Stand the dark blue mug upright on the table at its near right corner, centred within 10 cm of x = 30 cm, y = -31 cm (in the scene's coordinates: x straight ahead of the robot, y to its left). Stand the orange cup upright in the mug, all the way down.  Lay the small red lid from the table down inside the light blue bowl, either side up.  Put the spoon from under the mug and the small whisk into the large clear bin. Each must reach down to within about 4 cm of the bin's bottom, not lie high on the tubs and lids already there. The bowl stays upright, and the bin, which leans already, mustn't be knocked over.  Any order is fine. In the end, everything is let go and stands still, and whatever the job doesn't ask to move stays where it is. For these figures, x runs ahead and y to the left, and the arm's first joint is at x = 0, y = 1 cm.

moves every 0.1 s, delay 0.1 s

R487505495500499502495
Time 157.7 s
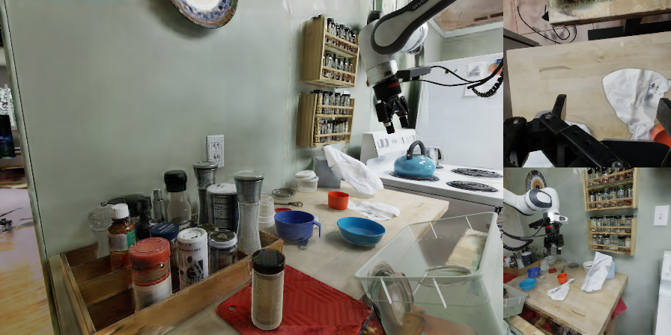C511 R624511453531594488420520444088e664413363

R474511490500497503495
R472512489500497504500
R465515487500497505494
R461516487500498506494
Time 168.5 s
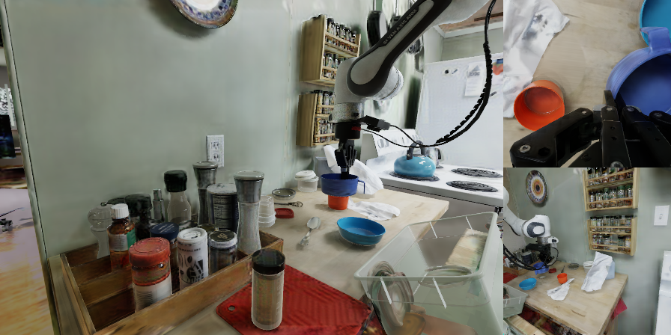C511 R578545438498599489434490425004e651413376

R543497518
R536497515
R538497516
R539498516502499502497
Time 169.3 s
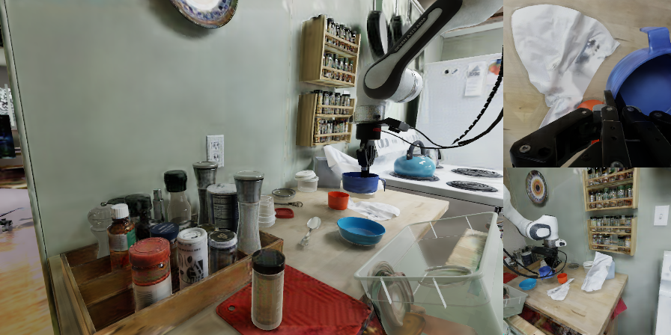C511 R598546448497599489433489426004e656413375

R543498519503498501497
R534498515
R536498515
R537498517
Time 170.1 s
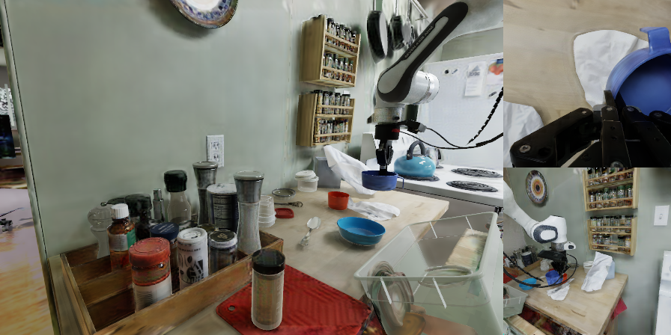C511 R619547458496599490432490427004e660413376

R542501521
R534500517
R535501519501499501497
R536501522
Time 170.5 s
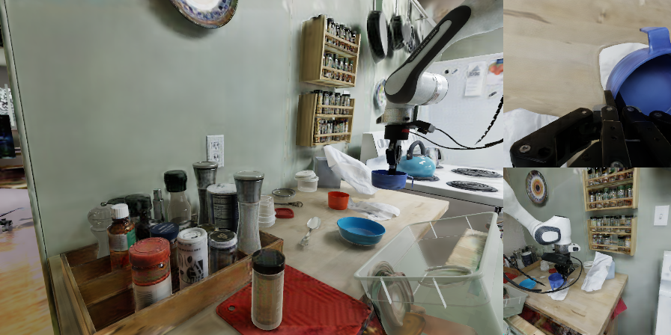C511 R629548463495599491432490427004e661413376

R541502526
R534502522
R535502523
R537502524501498500497
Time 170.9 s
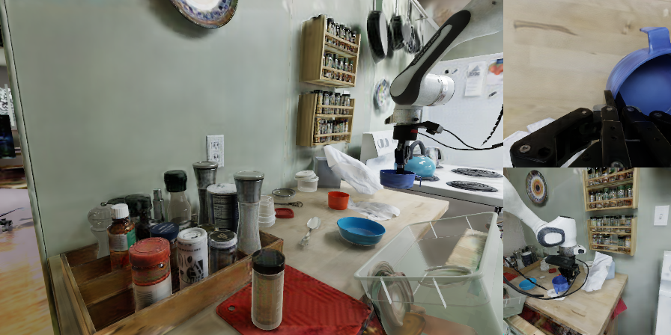C511 R639548468495599491432490428004e661413379

R542502527
R535502523
R536502523501499500497
R536503524
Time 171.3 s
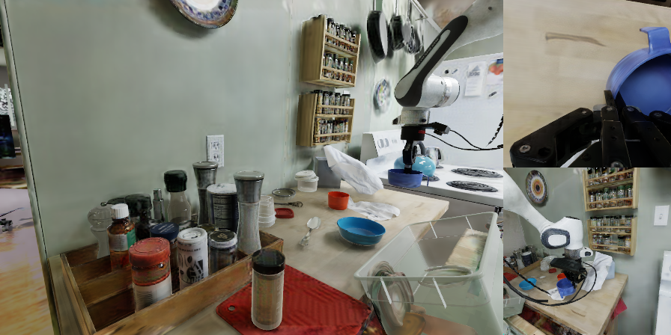C511 R651549474495600492432490428004e661414383

R541504526
R532503522
R531511522501499501497
R530518522
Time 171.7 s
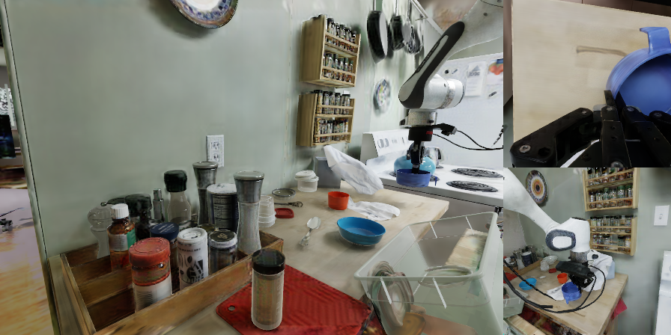C511 R661550479496600492431491428004e660415389

R532523523
R526520520501500501497
R519523516
R511524513
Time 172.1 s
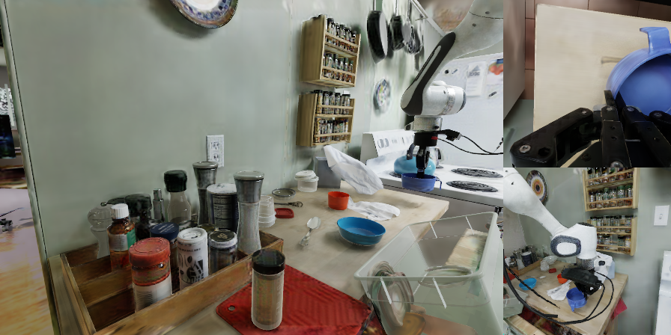C511 R668557483496600492431492428004e657417397

R507525510
R506523509
R505518509
R503514508
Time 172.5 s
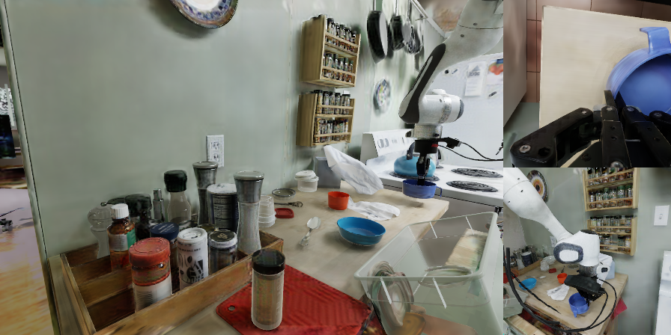C511 R670563484496600492431492428004e655419402

R501511508
R500510507
R499510506
R499510506
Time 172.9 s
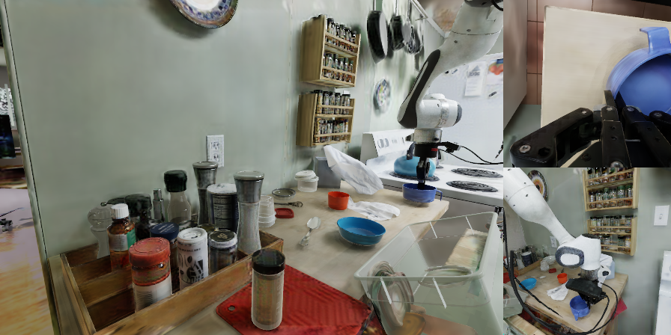C511 R670567484496600492431492428004e654420406

R499511506
R499508506
R499505506
R499502506
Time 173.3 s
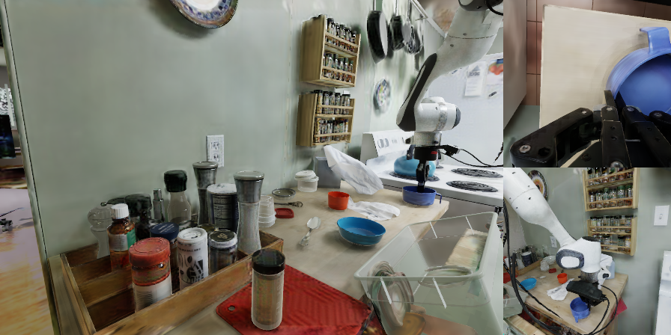C511 R670569484497600492431492428004e653421407

R499500506
R500500505
R500500503
hold
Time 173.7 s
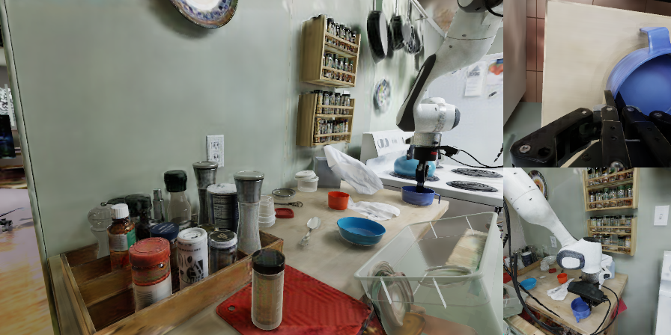C511 R670569486495600493431491428004e654422408

hold
hold
hold
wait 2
R500500499500500500527
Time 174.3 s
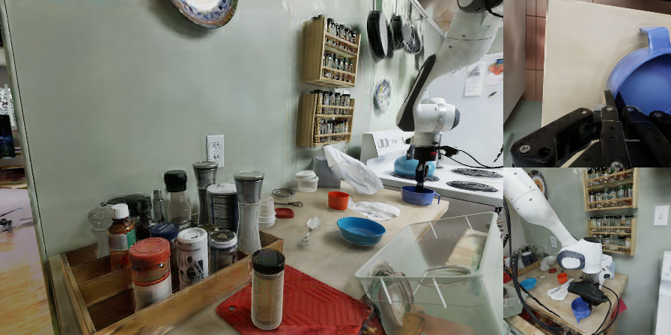C511 R670569486494600493432491428004e654422408

R500500499500500500527
R500500499500500500525
R500500499500500500515
R500500499500500500506
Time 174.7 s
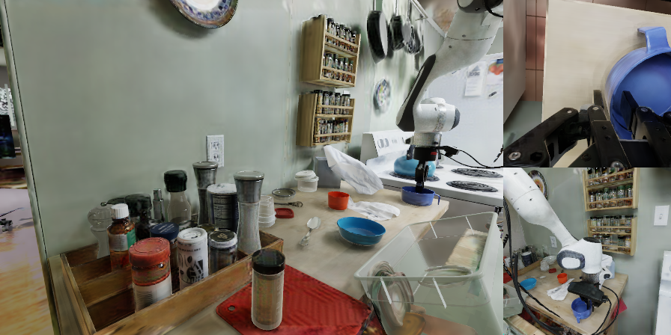C511 R670569486494600493432491428030e654422408

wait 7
R501484500
R502469501
R494449501
R486433498
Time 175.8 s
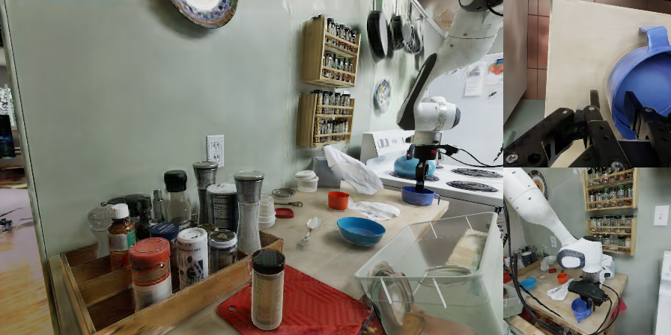C511 R671565487495600494432492427030e655420405

R470442492
R460457487
R454474482
R452487478497501499500
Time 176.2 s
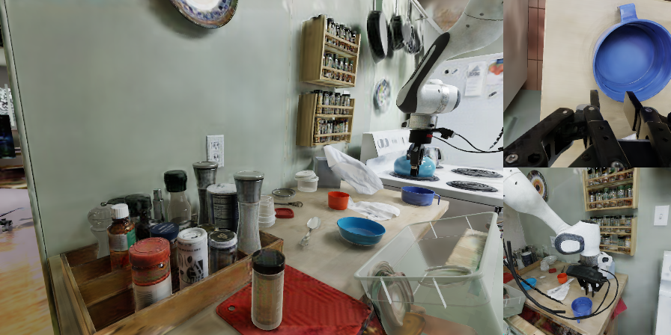C511 R661551487493600495432492427030e657416395

R452493478497501499500
R454494478497501499500
R469494483498501499500
R470493484
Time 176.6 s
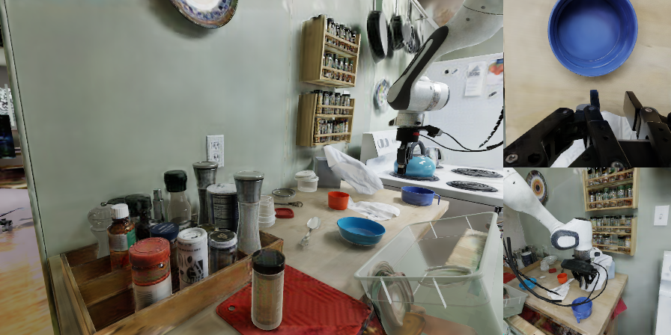C511 R645551483492600494433490426030e656415391

R467492484
R460492483
R469492485
R467493485
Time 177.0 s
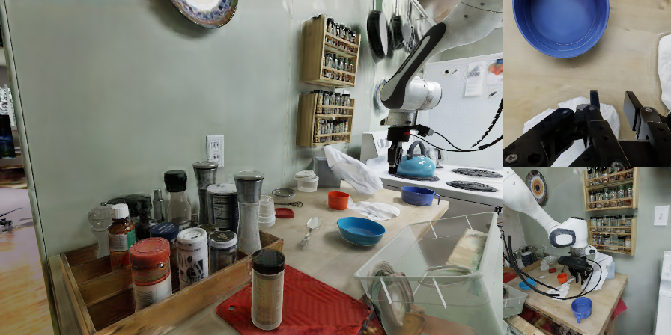C511 R634550480492599494433490426030e655415389

R466493485
R460493484
R470493486
R468493486
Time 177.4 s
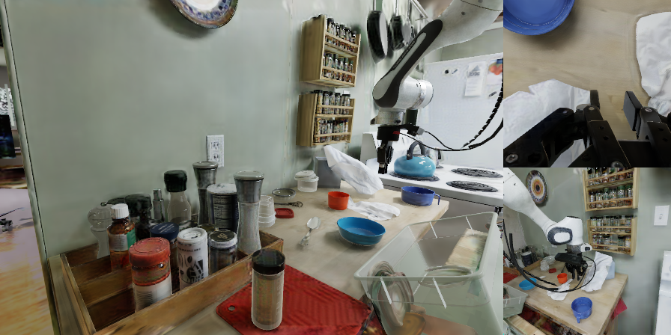C511 R624549478493600493433490426030e654415388

R466493486
R460493485
R469494488
R466493489
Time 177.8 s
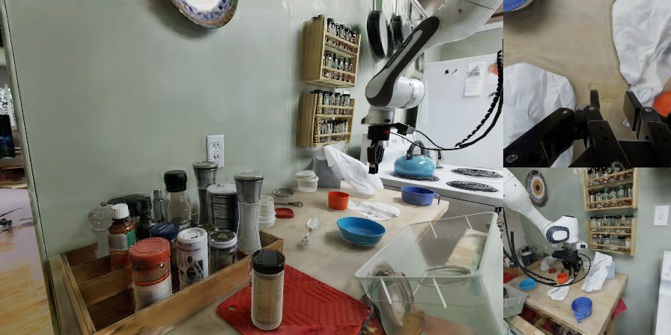C511 R613549473493600493434490426030e652415387

R464493491499503500500
R457492490499503500500
R466494493
R465499492
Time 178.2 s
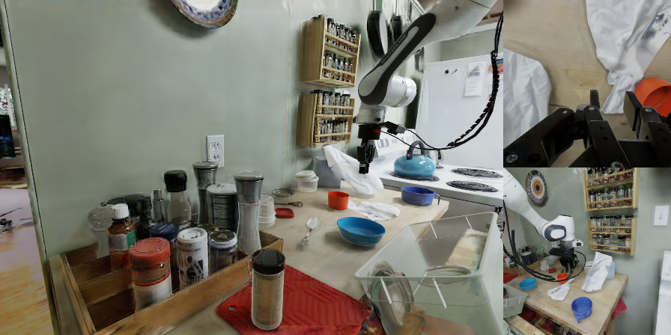C511 R602547471492599493433490426030e650415387

R465505493499502499500
R464508493498502499500
R467509495499502499500
R474513497499503499500
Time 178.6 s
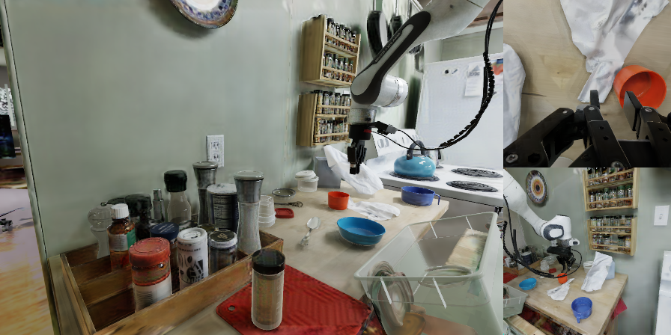C511 R594548468492599493434489426030e648415388

R482515500499503499500
R487516501499503499500
R490515501
R490513501
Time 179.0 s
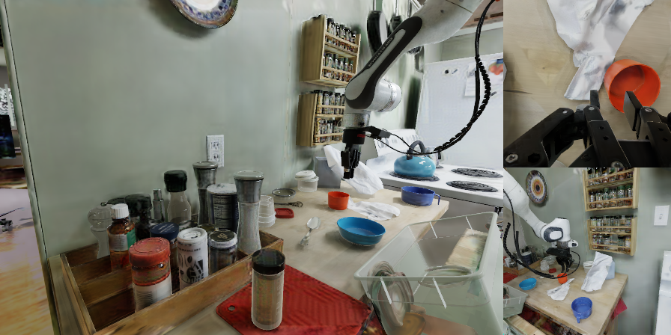C511 R590553467492599492433489427030e644416391

R490511501
R490509501
R490509501
R491508500
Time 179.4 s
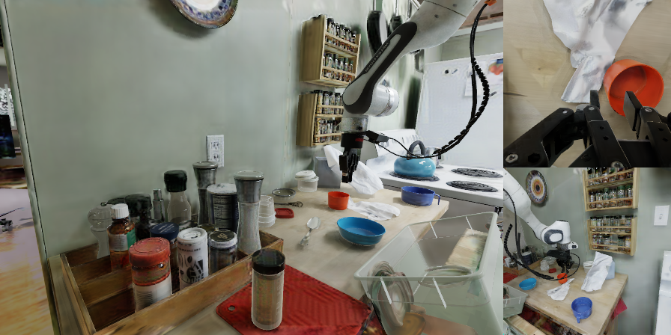C511 R589556466492599492433489427030e642417393

R492506501
R493504501
R494502501
R494500501
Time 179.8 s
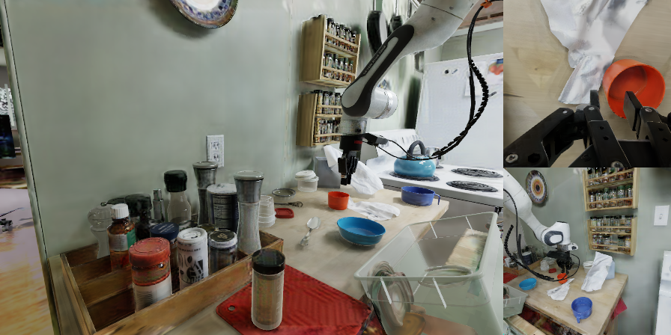C511 R588557466492599492433489427030e641418393

R495500501
R495500501
R496500501
R497501501
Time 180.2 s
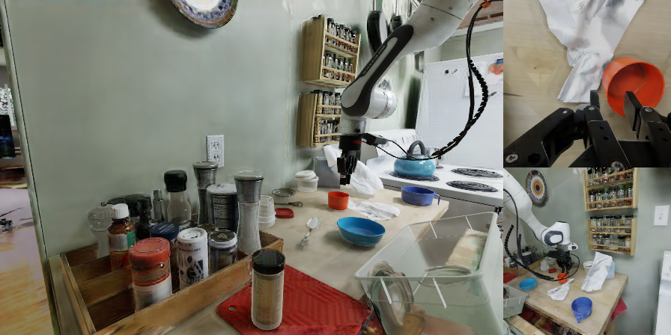C511 R587557467492599492432489428030e641418394

hold
hold
hold
R502499499
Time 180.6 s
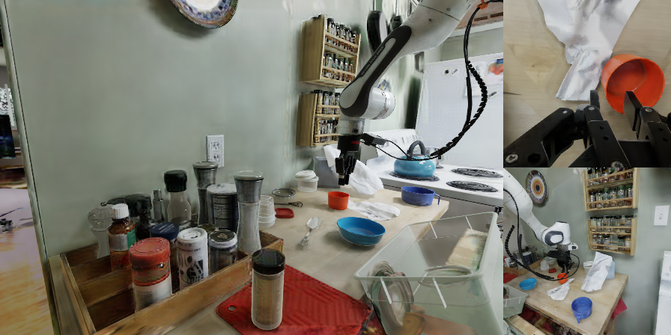C511 R586558467492599492431489428030e640418394

R502499499
R502499499
R502499499
R502499499
R502499499
R502499499
R502499499
R502499499
R501498499
R501498500
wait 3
R500507500
R500514499
R499520499
R499523499
R498524500
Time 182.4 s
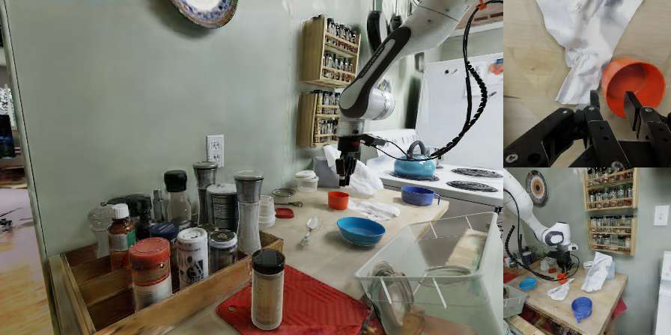C511 R587560466494599491432489428030e640419395

R496522501
R495521501
R494519501
R494519501
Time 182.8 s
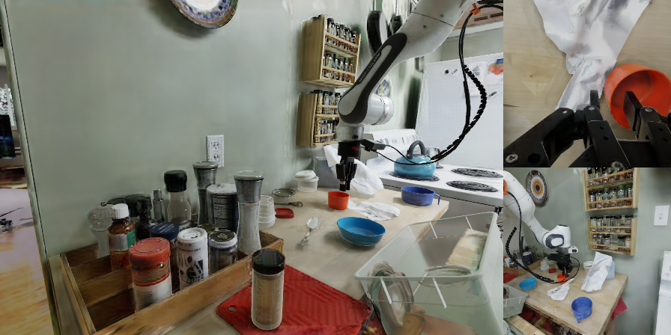C511 R587564466495599491431490428030e637420398

R494518501
R494515501
R495512502
R495509502
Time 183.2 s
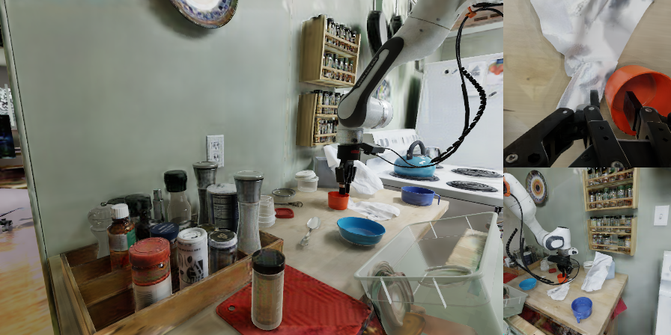C511 R587566465495599491431490428030e636420399

R495508502
R495508502
R495508502
R497507501
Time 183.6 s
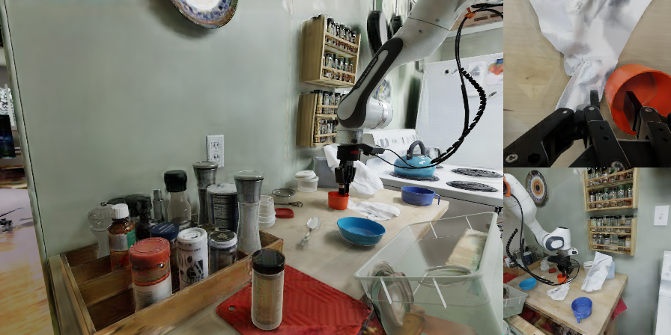C511 R586567466493599492431489428030e636421399

R499506501
R500503500
hold
hold
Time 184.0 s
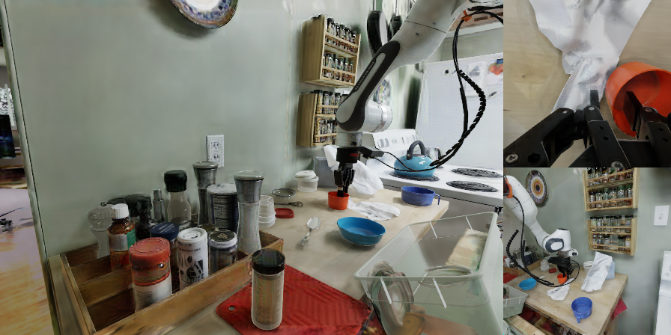C511 R586568466493599492432489428030e635421400

hold
hold
hold
hold
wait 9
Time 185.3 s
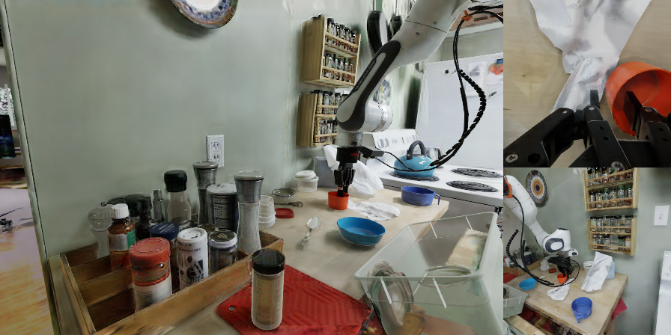C511 R586568466492599492432489428030e635421400

hold
hold
R500500500500500499470
R500500500500500499470
R500500500500500499472
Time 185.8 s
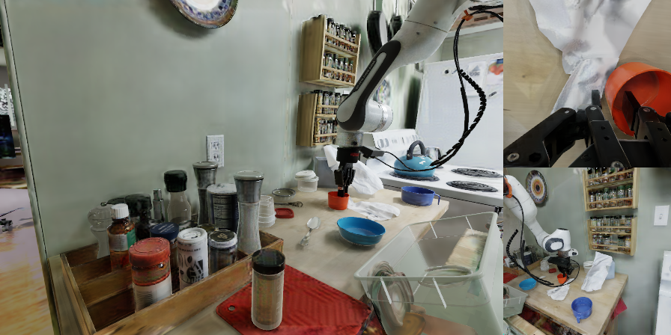C511 R586568466492599492432489428012e635421400

R500500500500500499483
R500500500500500499493
hold
hold
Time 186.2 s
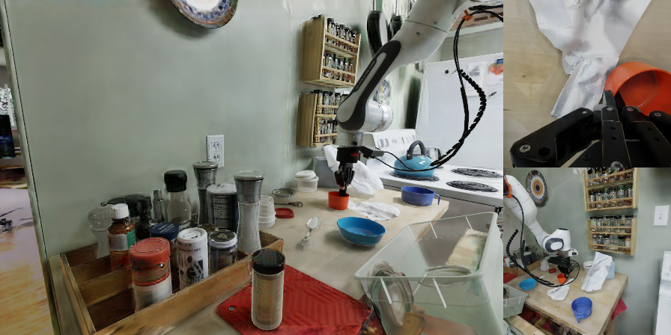C511 R586568466493599492432489428003e635421400

hold
hold
hold
hold
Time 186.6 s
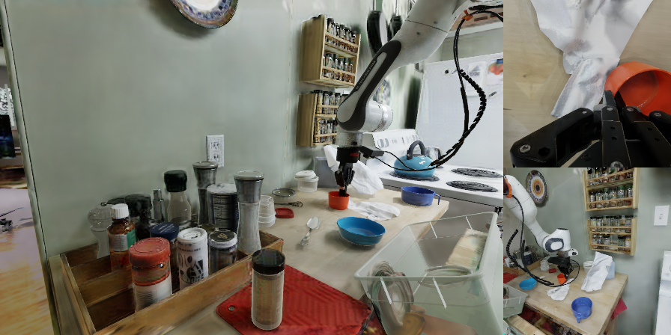C511 R586568466493599492432490428003e635421400

hold
R500483500
R500466500
R509446503
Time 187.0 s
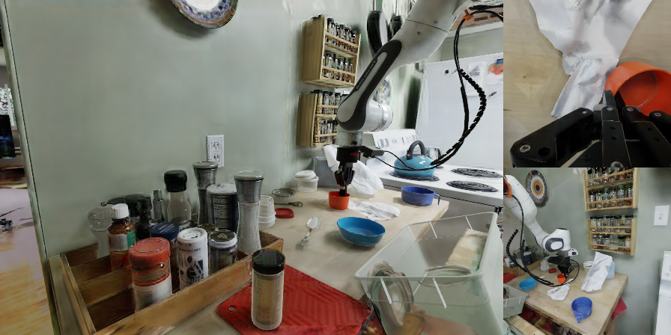C511 R586566466494599492432490428003e637420398

R519432505
R533442507
R543458508
R550475507
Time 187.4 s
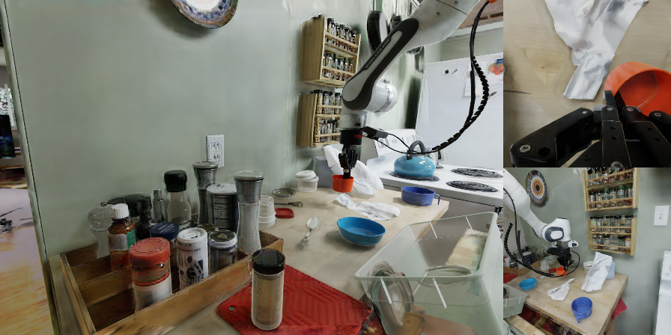C511 R594548469494600492431490429003e646416389

R540490503
R540496503
R541498504500497501497
R546498506500497502497
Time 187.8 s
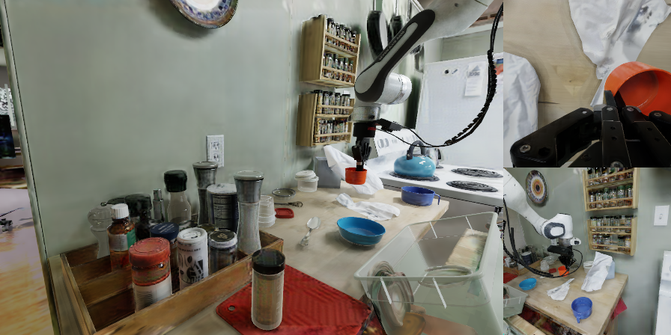C511 R604546470494600492430490429003e651414386

R539498505500497502497
R541497506500498502497
R542496506
R546496507501497501497
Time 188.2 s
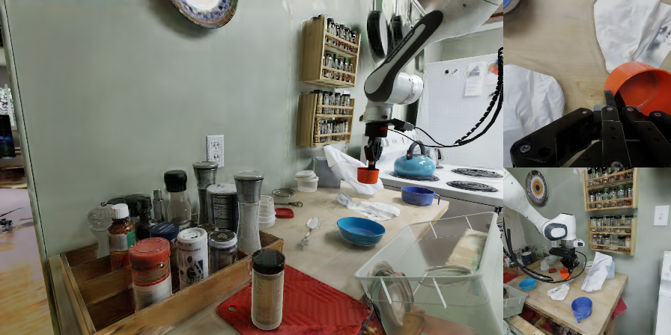C511 R616546472494599492430490430003e654414385

R538497505501497501497
R539497505501497501497
R541497505500497502497
R546496507500497502497
